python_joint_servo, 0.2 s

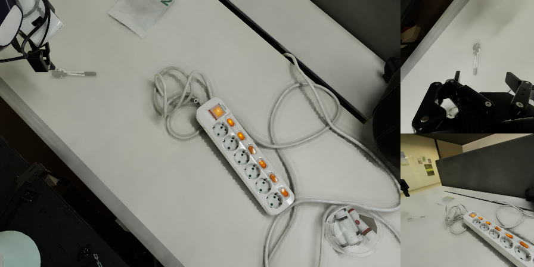R joints 65 12 -29 -142 13 151 71, 395 266 143, -1 0 -100, 73 68 0, 88. Camera 311 -277 1039, 19 18 -97, 69 -73 0
arm.servo_j([1.128, 0.205, -0.509, -2.473, 0.229, 2.638, 1.235])
arm.gripper.move(0.088)

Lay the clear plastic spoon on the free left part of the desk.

finish()
